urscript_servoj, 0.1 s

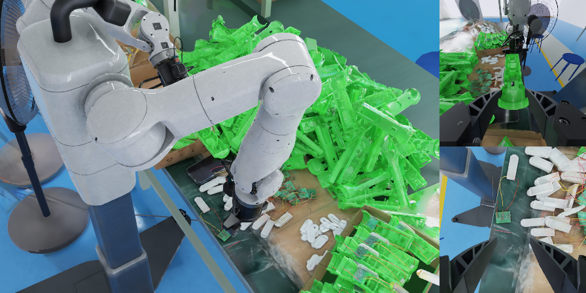R joints 24 -67 -90 -119 58 3 -2, 252 -222 67, 0 17 -99, 98 19 3, 59. L joints 48 -13 -20 -123 -42 10 -41, 268 64 226, 0 -81 -58, -100 0 0, 53. Camera -205 -829 1141, 37 59 -71, 85 -53 0
servoj([0.4171, -1.1653, -1.5716, -2.0810, 1.0113, 0.0439, -0.0379]) # right
rq_move(87) # right
servoj([0.8353, -0.2311, -0.3454, -2.1487, -0.7394, 0.1735, -0.7101]) # left
rq_move(104) # left

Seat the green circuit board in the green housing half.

servoj([0.3077, -1.2766, -1.4714, -2.1099, 1.0958, 0.1058, -0.1106]) # right
rq_move(85) # right
rq_move(218) # left
